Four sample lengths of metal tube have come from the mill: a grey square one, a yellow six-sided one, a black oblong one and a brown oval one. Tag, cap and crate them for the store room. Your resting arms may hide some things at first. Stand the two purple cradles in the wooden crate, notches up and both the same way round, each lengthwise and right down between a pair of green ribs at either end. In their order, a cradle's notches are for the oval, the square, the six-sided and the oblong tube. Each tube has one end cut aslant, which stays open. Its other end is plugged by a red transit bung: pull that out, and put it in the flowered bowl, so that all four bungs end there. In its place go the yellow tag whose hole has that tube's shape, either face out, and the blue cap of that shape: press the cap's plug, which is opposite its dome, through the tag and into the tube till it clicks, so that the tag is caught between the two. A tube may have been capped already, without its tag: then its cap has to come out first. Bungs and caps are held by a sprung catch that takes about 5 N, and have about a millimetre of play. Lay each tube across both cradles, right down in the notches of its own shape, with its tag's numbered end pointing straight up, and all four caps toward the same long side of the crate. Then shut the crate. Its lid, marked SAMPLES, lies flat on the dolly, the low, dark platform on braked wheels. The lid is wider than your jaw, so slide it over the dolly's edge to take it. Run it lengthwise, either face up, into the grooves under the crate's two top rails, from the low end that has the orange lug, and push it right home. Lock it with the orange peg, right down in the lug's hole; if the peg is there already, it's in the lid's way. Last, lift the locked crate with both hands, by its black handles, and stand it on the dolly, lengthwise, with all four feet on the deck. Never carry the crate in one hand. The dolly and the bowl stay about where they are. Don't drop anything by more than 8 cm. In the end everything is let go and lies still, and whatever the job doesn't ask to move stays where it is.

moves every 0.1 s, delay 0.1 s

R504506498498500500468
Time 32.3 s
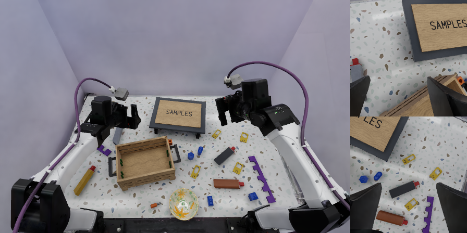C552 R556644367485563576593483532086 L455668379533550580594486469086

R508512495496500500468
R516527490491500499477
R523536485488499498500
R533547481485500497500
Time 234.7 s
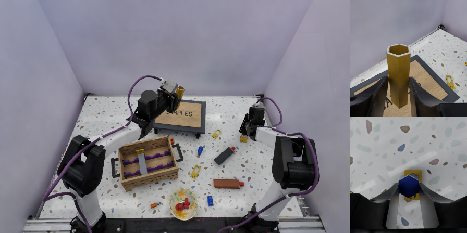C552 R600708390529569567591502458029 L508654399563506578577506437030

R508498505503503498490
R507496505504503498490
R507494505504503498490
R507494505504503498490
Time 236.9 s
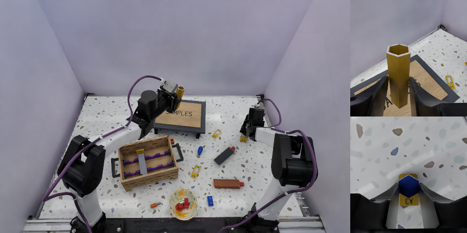C552 R602710391533567566589501454029 L508654399563506578577506437030

R499507500498500500490
R499504500
hold
R499502499
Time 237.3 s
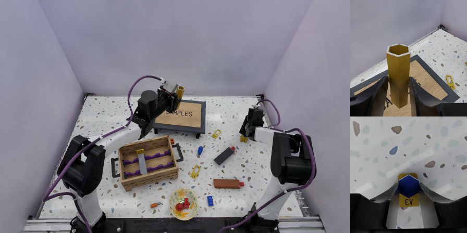C552 R602712391533568565589500454029 L508654399563506578577506437030

R499502499
R499502499
R499502499
R499502499
R499502499
R499502499
R499502499
R499502499
R499502499
R499502499
R499501499
R499501499
R499501499
R499501499
R499501499
R499501499
R499502499
R499501499
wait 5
R499501499499499500521
R499501499499499500521
R499501499499499500520
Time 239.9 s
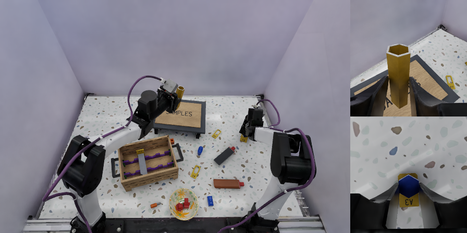C552 R602712391534569564589499454038 L508654399563506578577506437030

R500498501
R501495503
R501495503
R501495503
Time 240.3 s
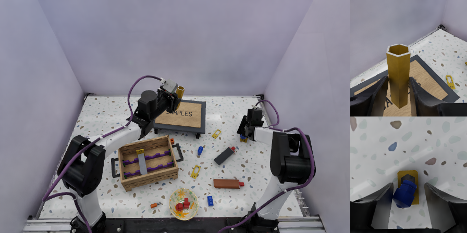C552 R602713390533570563589499455049 L508654399563506578577506437030

R501497503
R501499504
R500503503502499500500
R500507502
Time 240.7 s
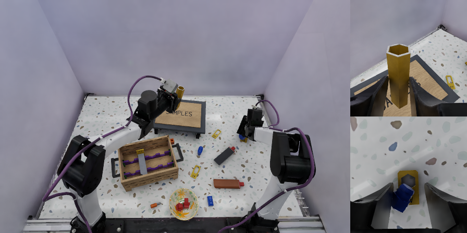C552 R602713390533570563589499455049 L508654399563506578577506437030

R500510501500499501500
R501511499
R501514496
R502513496498500500500
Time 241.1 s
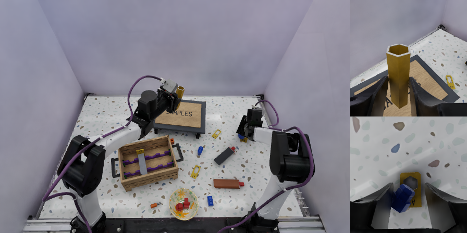C552 R601714391532570564590500456049 L508654399563506578577506437030

R502513496
R503513496
R503512496
R503510495
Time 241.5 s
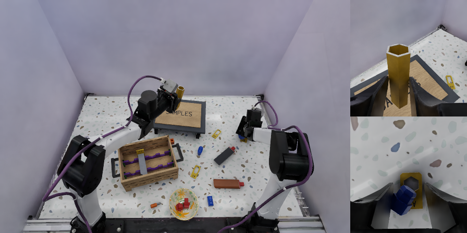C552 R601716391531570564590500456049 L508654399563506578577506437030

R503509495
R503509495
R503509494
R503509494
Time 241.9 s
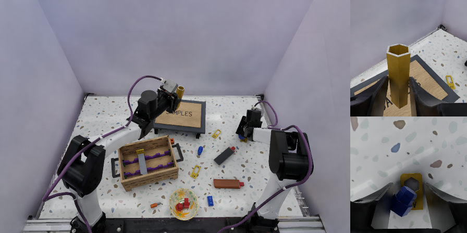C552 R601716391531570564590500456049 L508654399563506578577506437030

R502508494
R501506496
R501503498
R501503498
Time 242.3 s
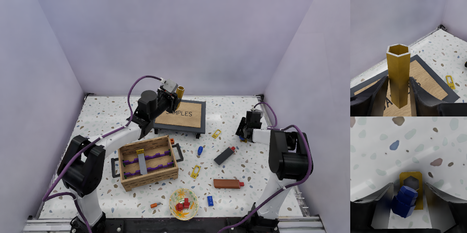C552 R601717391531570564590500456049 L508654399563506578577506437030

R500503498
R500503497
R500503497
R500503497
R500503497
R500503497
R500503497
R500503497
R500503497
R500502497
R500502497
R500502498498500500515
R500502498498500500515
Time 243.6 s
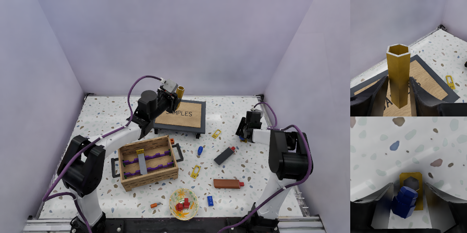C552 R601717391531570564590500456051 L508654399563506578577506437030

R500502497498500500510
R500502497
R500502497
R500502497
R500500497
R499498496
R499492495497500500500
R498487494496500500500
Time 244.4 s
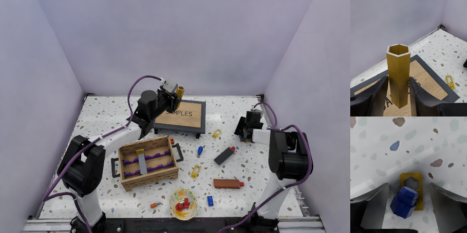C552 R601717391531570564590500456063 L508654399563506578577506437030

R499475497497503498500
R500465499499505495500
R506445509506515484480
R509425520515524474480
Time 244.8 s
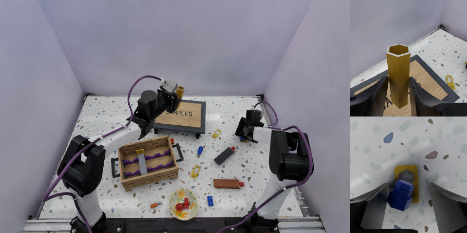C552 R602717387534575557589494454061 L508654399563506578577506437030

R499415525522527466486
R491412523526529461500
R479441509522522465500
R470469499517516470500
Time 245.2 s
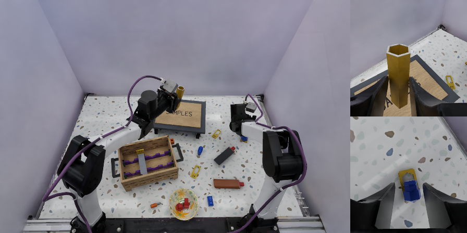C552 R597703390563556554575473440044 L508654399563506578577506437030

R473500485509509476500
R479517476504506480500
R487517476502503486500
R490509485504502491500
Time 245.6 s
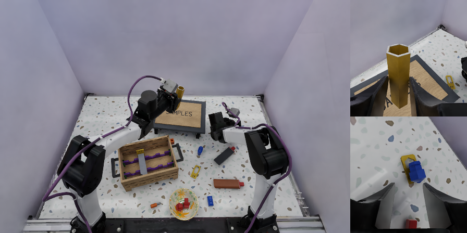C552 R588709383577539551564453440044 L508654399563506578577506437030

R493495498508502496500
R494487507511502498500
R495484510512502500500
R496484510512502500500
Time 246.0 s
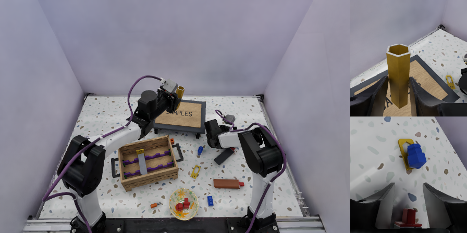C552 R587713378579537549562446442044 L508654399563506578577506437030

R495485510511502500500
R495485510511502500500
R495486509510501501500
R496488508508501501500
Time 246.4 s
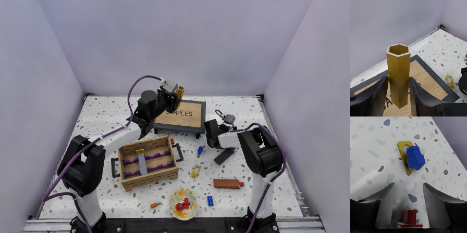C552 R586712379579535550561448440044 L508654399563506578577506437030

R498491506506501501500
R499493504504500501500
R499494503
R499495502
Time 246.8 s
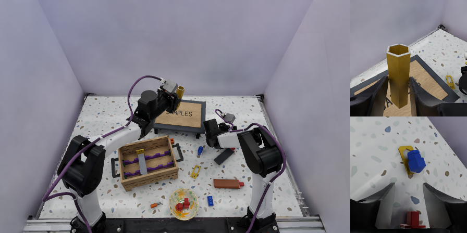C552 R586711380580532551560452436044 L508654399563506578577506437030

R500496501
R500497500
hold
hold
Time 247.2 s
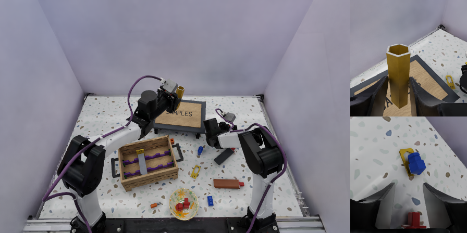C552 R586709381579531552561454435044 L508654399563506578577506437030

R500502499
R500502499
R500502499
R500502499
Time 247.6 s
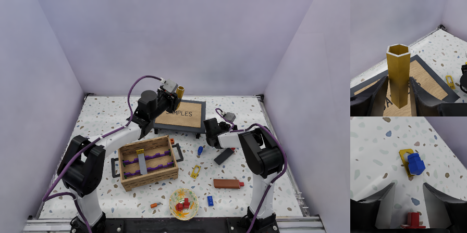C552 R586709381579531552561453436044 L508654399563506578577506437030

R500502499
R500502499
R500502499
R500502499
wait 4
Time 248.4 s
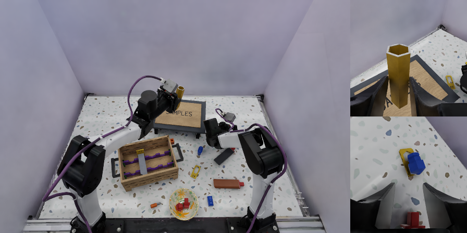C552 R586709381579532552561453436044 L508654399563506578577506437030

R501500503500498500500
R502499505501496500500
R505496509503490500500
R507491514506485500500
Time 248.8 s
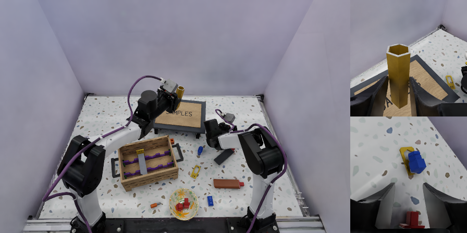C552 R586710380578533554562451439044 L508654399563506578577506437030

R509490511506485500500
R510490510506487500500
R507491508505490500500
R505493506505492500500
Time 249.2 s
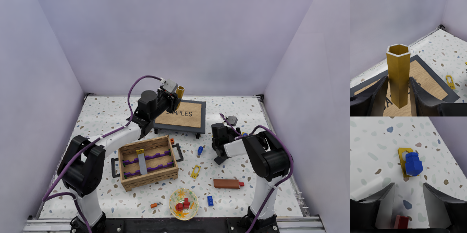C552 R589711379571533562569450448044 L508654399563506578577506437030

R504494506504494500500
R504495504504496500500
R505495503504497501500
R505496502504498501500
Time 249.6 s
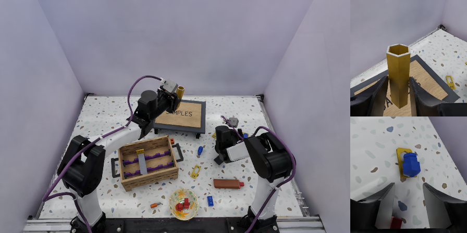C552 R591711378568532566571449452044 L508654399563506578577506437030

R506497501503499501500
R504496503503499501500
R502496504504499501500
R501495505504500501500
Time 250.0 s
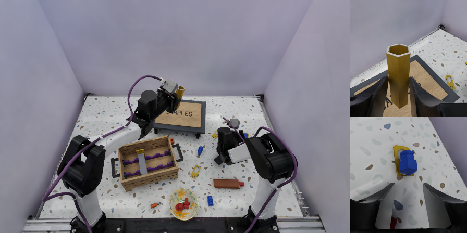C552 R592712377567532567572448453044 L508654399563506578577506437030

R501495505504500501500
R501495505504500501500
R501495505504500501500
R501496505503500501500
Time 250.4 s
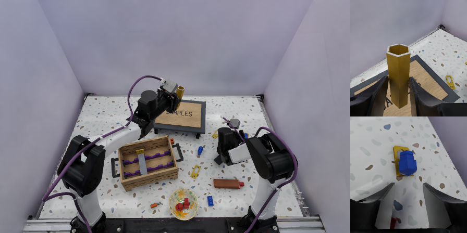C552 R592711377567532567572449453044 L508654399563506578577506437030

R501497503
R500499502
hold
hold
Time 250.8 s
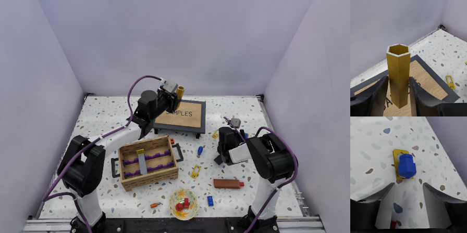C552 R593711378567531568572450452044 L508654399563506578577506437030

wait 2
R500500504501499500500
R501500506501498500500
R504501512501496500500
R506503515501495500500
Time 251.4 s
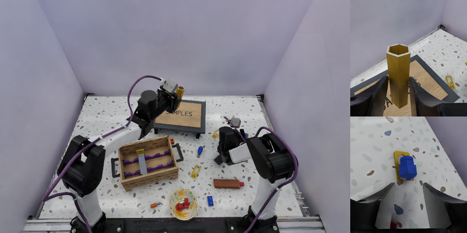C552 R593710379566530569573451452044 L508654399563506578577506437030

R506505515500495500500
R505508513499496500500
R503510511498497499500
R504510510
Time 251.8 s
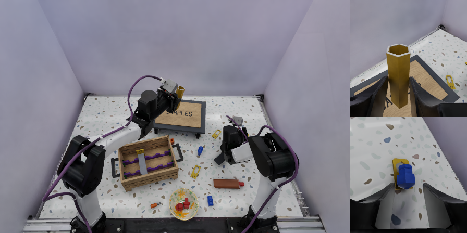C552 R595710382563530571574452454044 L508654399563506578577506437030

R505509510
R504509508
R504508507
R504508507
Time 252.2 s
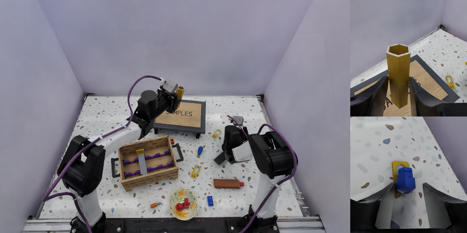C552 R597711383563530572575451455044 L508654399563506578577506437030

R503508506
R502508506
R500507505
R499506505
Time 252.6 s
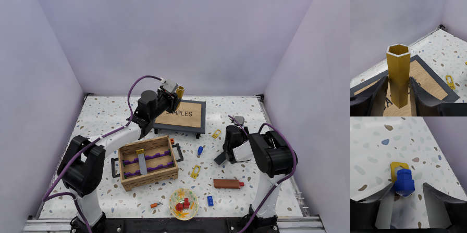C552 R598712384563530572575451455044 L508654399563506578577506437030

R499506504
R499506504
R499506503
R500504502
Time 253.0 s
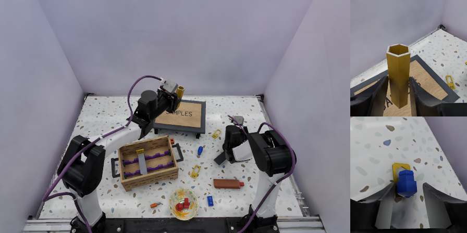C552 R598713384563530572575451455044 L508654399563506578577506437030

hold
hold
hold
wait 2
R500500499499500500460
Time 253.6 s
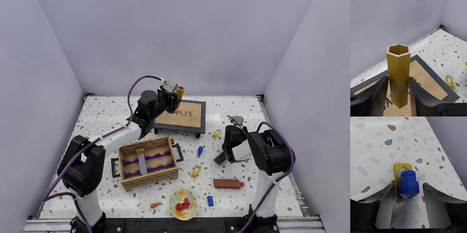C552 R598713385563530572575451456044 L508654399563506578577506437030

R500500500499500500460
R500500499499500500470
R500500499499500500471
R500501499499500500471
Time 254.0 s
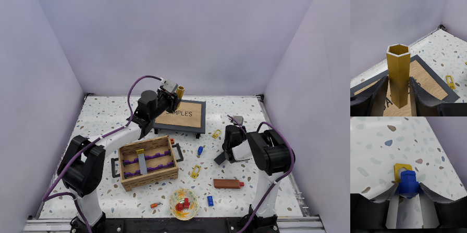C552 R598713385563530572575451455030 L508654399563506578577506437030

R500501499499500500471
R500498498
R500496498498500500490
R500492497495499499490
R499488496492497498490
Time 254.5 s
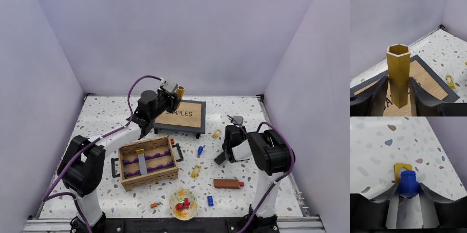C552 R598713385563531572575450456030 L508654399563506578577506437030

R498488495484491495490
R496488496477485493490
R494496495465474489490
R491506492455465486490
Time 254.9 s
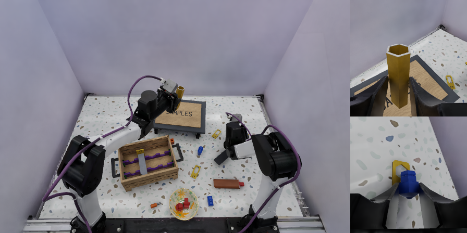C552 R597711384558539571576442470030 L508654399563506578577506437030

R493511489451462484490
R495512486450461483490
R498508486453463484490
R500503486455465485490
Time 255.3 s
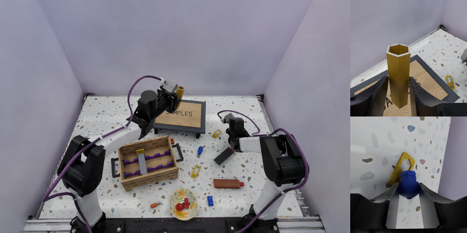C552 R597713383543562566568430522030 L508654399563506578577506437030

R501498487458466486490
R501497486458467487490
R502499485457468487490
R503502484456468486490
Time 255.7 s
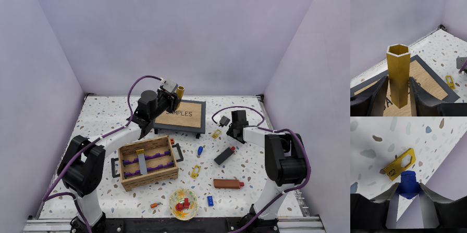C552 R598710383535578552545438564030 L508654399563506578577506437030

R503506483455468487490
R503508481454468488490
R502505489459471489490
R501502496464474489490
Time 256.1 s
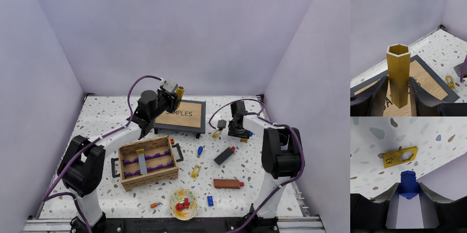C552 R598708384533589532516461591030 L508654399563506578577506437030

R500505503472480491490
R500509506478485492490
R501512502483490494490
R501514499486492494490
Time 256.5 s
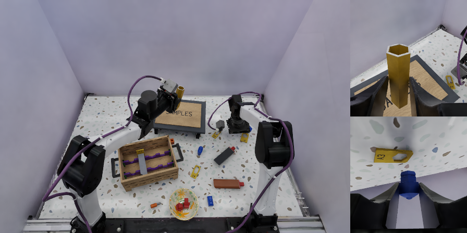C552 R599708390535592519497481598030 L508654399563506578577506437030

R500513493488495495490
R500512491490496496490
R500508491492497497490
R499505492494498497490
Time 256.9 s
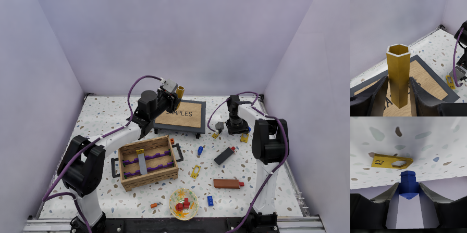C552 R599712391536592514493488599030 L508654399563506578577506437030

R499504492495498497490
R499503493495498497490
R499503493495498497490
R499504493495499497490
R499503494496499498490
